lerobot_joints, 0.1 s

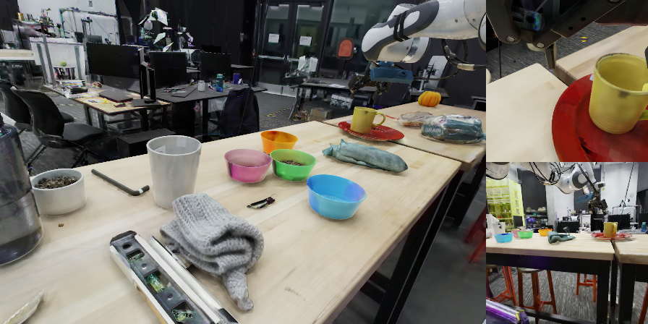R joints -23 26 -12 -80 5 135 -1, 671 -455 154, 38 -28 -88, -58 -81 1, 86. Camera 118 571 295, 71 -58 -39, -60 -80 8
{"j1.pos": -23.3, "j2.pos": 26.2, "j3.pos": -12.3, "j4.pos": -79.9, "j5.pos": 5.2, "j6.pos": 135.1, "j7.pos": -1.0, "grip.pos": 99}

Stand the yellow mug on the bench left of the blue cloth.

{"j1.pos": -24.8, "j2.pos": 33.8, "j3.pos": -12.1, "j4.pos": -70.4, "j5.pos": 6.6, "j6.pos": 135.6, "j7.pos": 0.0, "grip.pos": 99}
